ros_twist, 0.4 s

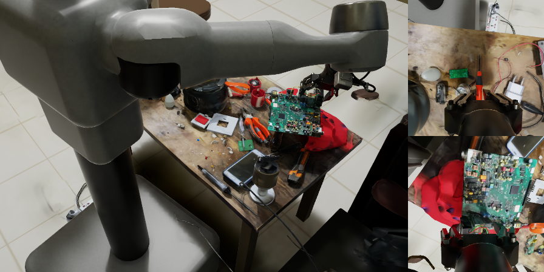R 608 -262 130, 16 32 -93, -56 81 18, 74. L 421 300 39, -5 -15 -99, -3 99 -15, 15. Camera -325 -591 947, 52 44 -73, 64 -77 0

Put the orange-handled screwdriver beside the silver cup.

right_twist: {linear: {x: 0.000, y: 0.000, z: 0.000}, angular: {x: 0.00, y: 0.00, z: 0.00}}
right_gripper: {position: 0.033}
left_twist: {linear: {x: -0.003, y: -0.003, z: -0.038}, angular: {x: 0.01, y: 0.00, z: -0.02}}
left_gripper: {position: 0.028}
